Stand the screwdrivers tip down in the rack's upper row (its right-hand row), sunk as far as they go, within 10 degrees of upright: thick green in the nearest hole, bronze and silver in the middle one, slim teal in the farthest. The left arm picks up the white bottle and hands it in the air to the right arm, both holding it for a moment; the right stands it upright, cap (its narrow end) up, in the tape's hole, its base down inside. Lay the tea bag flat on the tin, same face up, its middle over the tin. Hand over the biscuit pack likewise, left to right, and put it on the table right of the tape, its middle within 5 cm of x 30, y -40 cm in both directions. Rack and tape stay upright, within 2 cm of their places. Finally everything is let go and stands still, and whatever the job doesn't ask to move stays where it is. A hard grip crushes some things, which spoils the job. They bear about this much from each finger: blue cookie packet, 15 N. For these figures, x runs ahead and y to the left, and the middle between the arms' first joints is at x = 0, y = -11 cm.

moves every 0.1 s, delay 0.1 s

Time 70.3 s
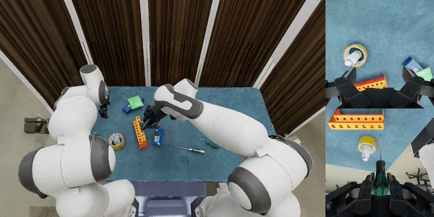C557 R474714361433572480529500404023e565619277 L421728391500600500496500600085e441619282

R500500502
hold
hold
hold
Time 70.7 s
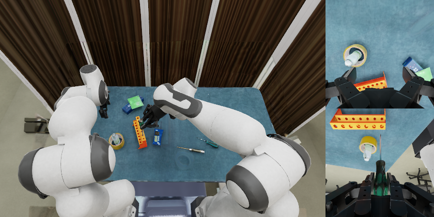C557 R474715362433572480529500404023e564619278 L421728390500600500496500600085e441619282

R501499498
R500499498
R500499498
R500499498
R500499498
R500499498
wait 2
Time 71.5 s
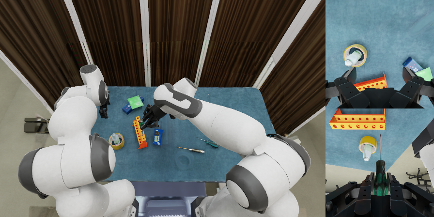C557 R474715362433572480529500404023e564619278 L421728390500600500496500600085e441619282

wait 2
R500502500
R499505500499500499490
R499505501
R499509501
R499511501
R499511501
R499512501
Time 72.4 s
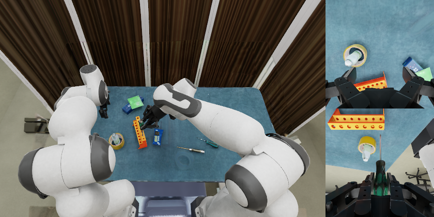C557 R473716361434572479529499404023e563619278 L421728390500600500496500600085e441619282

R499513502
R499511502
R500512502
R500513502
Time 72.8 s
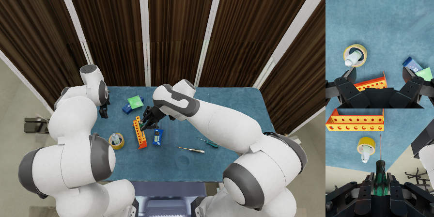C557 R473718361434571478530498405023e562619280 L421728390500600500496500600085e441619282

R500512502
R500513502
R501514502
R501513503
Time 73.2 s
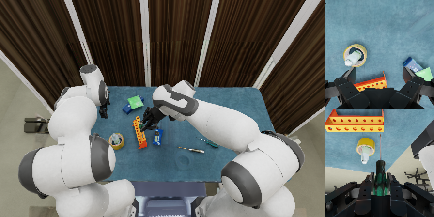C557 R473720361433571477530498405023e561620281 L421728390500600500496500600085e441619282

R501511503
R501509503
R501507503
R501507503
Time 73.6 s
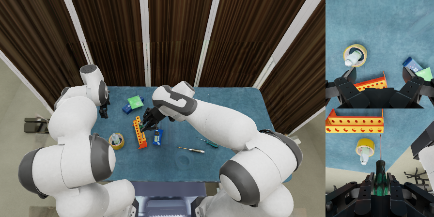C557 R473721361434571477530498405023e561620281 L421728390500600500496500600085e441619282

R501506502
R501505501
R500503499
R500502498
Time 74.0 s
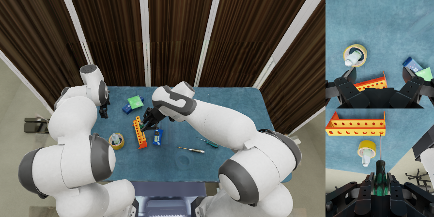C557 R473723362434572479529499404023e560620282 L421728390500600500496500600085e441619282

R499503498
R499505498
R500506499
R500508499
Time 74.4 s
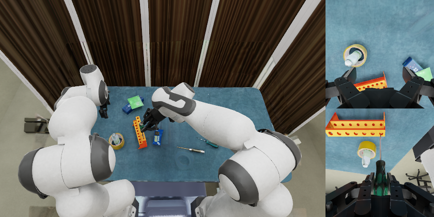C557 R473724362434572479529499404023e560620282 L421728390500600500496500600085e441619282

R500509500
R499508500
R499508500
R499508500
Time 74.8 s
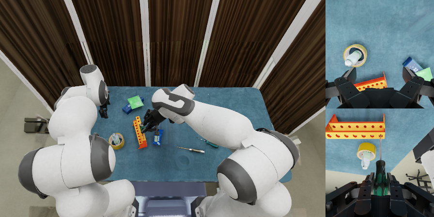C557 R473726362434572479529499404023e559620283 L421728390500600500496500600085e441619282

R499507500
R499508500
R499509501
R499508501
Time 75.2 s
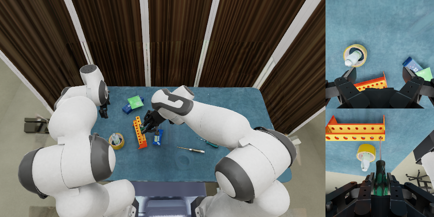C557 R473729362434572479529499404023e558620284 L421728390500600500496500600085e441619282

R499508501
R499509500
R498507500
R498508500
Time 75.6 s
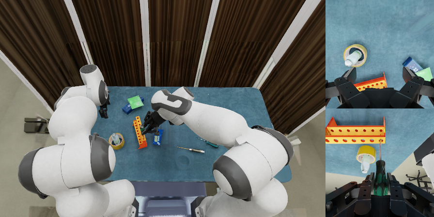C557 R473731362434572479529499404023e557621285 L421728390500600500496500600085e441619282

R498508500
R499507500
R499505500
R499503500
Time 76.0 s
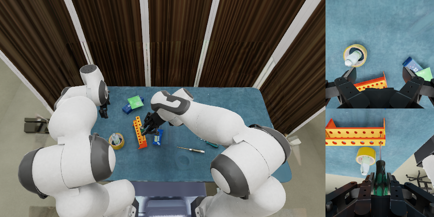C557 R473734362434572479529499404023e556621286 L421728390500600500496500600085e441619282

hold
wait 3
R499502501
R499505501
R500507501
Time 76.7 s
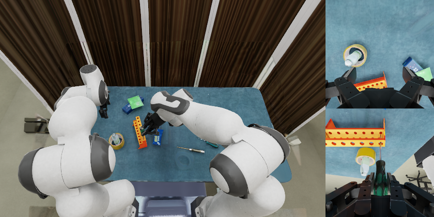C557 R473734361434572479529499404023e555621287 L421728390500600500496500600085e441619282

R500509501
R500510501
R500509501
R500509501
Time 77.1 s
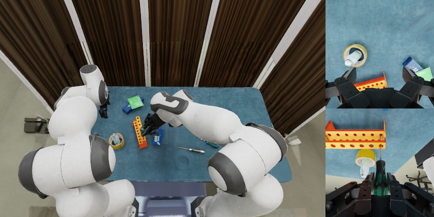C557 R473737362434572479529499404023e554622288 L421728390500600500496500600085e441619282

R500509501
R499508501
R499508501
R499509501
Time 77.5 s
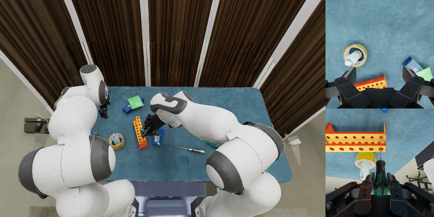C557 R473740362434572479529499404023e553622289 L421728390500600500496500600085e441619282

R499508501
R499509501
R499509501
R499508501
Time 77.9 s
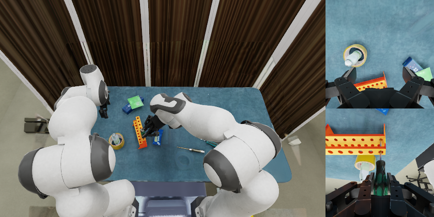C557 R473742361434572479529499404023e552623290 L421728390500600500496500600085e441619282

R499508501
R499509501
R499508501
R499509501
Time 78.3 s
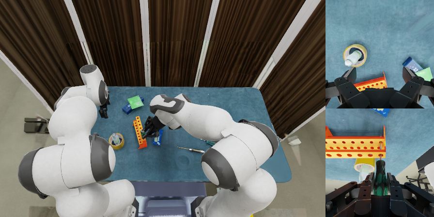C557 R473744361434572479529499404023e551623291 L421728390500600500496500600085e441619282

R499509502
R499508502
R499508502
R498509502
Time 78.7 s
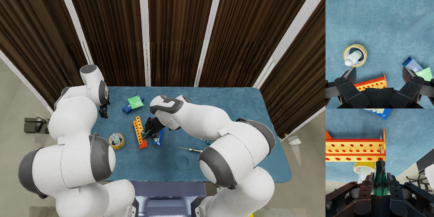C557 R473747361434572479529499404023e549624293 L421728390500600500496500600085e441619282

R498508502
R498508502
R498509503
R500500500
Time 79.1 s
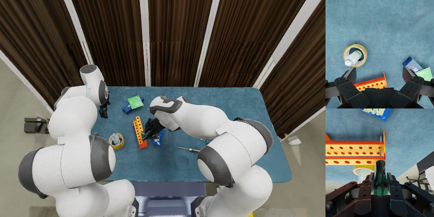C557 R473749361434572479529499404023e549624293 L421728390500600500496500600085e441619282

hold
hold
hold
R500500500500500500525
R500500500500500500525
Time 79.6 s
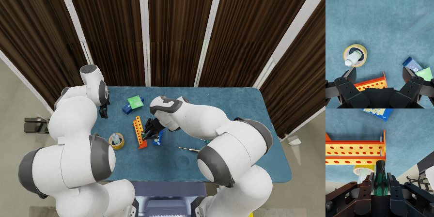C557 R473749361434572479529499404023e549624293 L421728390500600500496500600085e441619282

R500500500500500500525
R500500500500500500516
R501500500500500500507
hold
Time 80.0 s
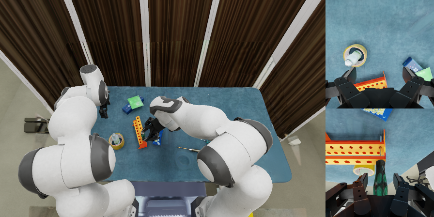C557 R473749361434572479529499404048e549624293 L421728390500600500496500600085e441619282

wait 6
R505496501
R509491503
R518481505499501500500
R526470507498502499500
R532465505494507498500
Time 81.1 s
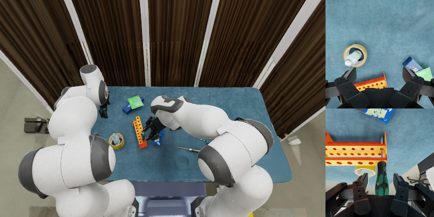C557 R477746364434573481527500404048e551623292 L421728390500600500496500600085e441619282

R534462501489511498500
R532471495485516498500
R529481490482519497500
R527491486480521496500
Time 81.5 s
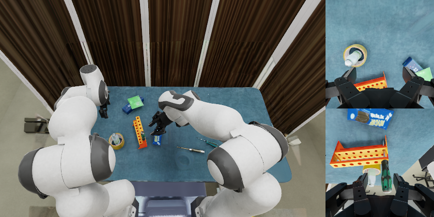C557 R485740367433573484514491401048e556622289 L421728390500600500496500600085e441619282

R526497484479521496500
R527499484479522496500
R528500486479522496500
R528499487480523496500
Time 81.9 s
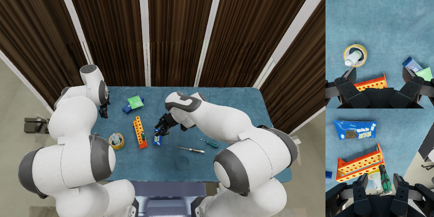C557 R492741364433573485492473404048e560621286 L421728390500600500496500600085e441619282

R528499488480523496500
R527499488480523496500
R527499489481523496500
R527500489481524496500
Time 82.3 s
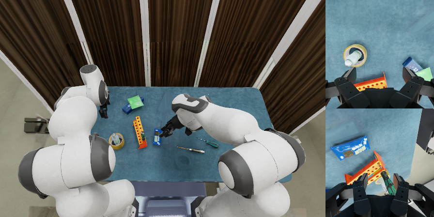C557 R500743363432572487470457415048e563620284 L421728390500600500496500600085e441619282

R528500490481524496500
R528500489481524497500
R527500490481524497500
R527500490481523497500
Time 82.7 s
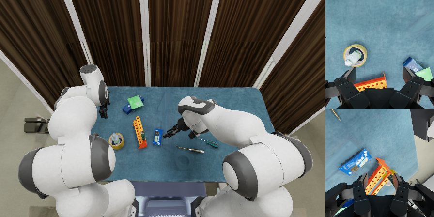C557 R507745361432572490451445433048e565620282 L421728390500600500496500600085e441619282

R526500490481523498500
R526500490481523498500
R527500490481524498500
R527500490480524498500
